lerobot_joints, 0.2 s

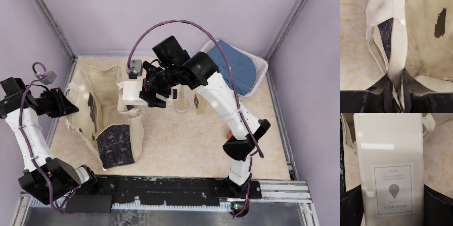R joints 49 107 135 -76 -21 -35, 251 41 354, 12 71 -69, 99 -3 13, 75. L joints 35 69 74 -70 43 20, 247 348 256, 64 -37 -67, -8 -90 43, 13. Camera -159 -41 965, 48 2 -88, 2 -100 -1
{"right_j1.pos": 49.2, "right_j2.pos": 106.5, "right_j3.pos": 135.1, "right_j4.pos": -76.1, "right_j5.pos": -21.4, "right_j6.pos": -34.7, "right_grip.pos": 87, "left_j1.pos": 35.1, "left_j2.pos": 69.2, "left_j3.pos": 74.4, "left_j4.pos": -69.7, "left_j5.pos": 42.5, "left_j6.pos": 20.1, "left_grip.pos": 14}

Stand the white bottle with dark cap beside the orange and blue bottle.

{"right_j1.pos": 47.3, "right_j2.pos": 106.7, "right_j3.pos": 135.4, "right_j4.pos": -80.6, "right_j5.pos": -14.6, "right_j6.pos": -41.6, "right_grip.pos": 40, "left_j1.pos": 35.2, "left_j2.pos": 69.7, "left_j3.pos": 74.8, "left_j4.pos": -69.7, "left_j5.pos": 42.2, "left_j6.pos": 20.0, "left_grip.pos": 0}
